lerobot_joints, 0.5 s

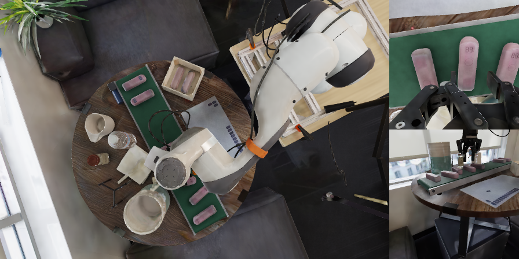R joints 7 7 5 -104 -1 113 20, 593 126 104, 2 1 -100, 11 99 1, 45. Camera 510 96 963, -3 -7 -100, -89 45 0
{"j1.pos": 7.2, "j2.pos": 7.2, "j3.pos": 5.2, "j4.pos": -103.8, "j5.pos": -1.0, "j6.pos": 112.9, "j7.pos": 20.3, "grip.pos": 53}

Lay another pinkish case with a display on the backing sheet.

{"j1.pos": 7.3, "j2.pos": 7.8, "j3.pos": 5.2, "j4.pos": -102.7, "j5.pos": -1.3, "j6.pos": 110.9, "j7.pos": 22.2, "grip.pos": 52}
